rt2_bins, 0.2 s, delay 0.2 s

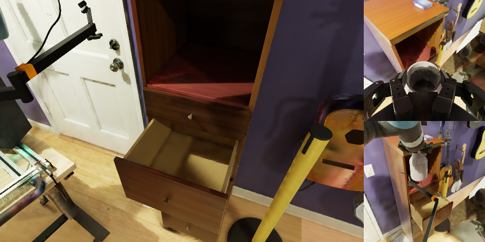R 572 -225 481, 63 39 -67, 53 -85 0, 57. Camera 863 -617 418, -8 74 -67, 99 10 -1

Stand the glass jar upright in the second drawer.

0 108 133 93 129 125 112 203
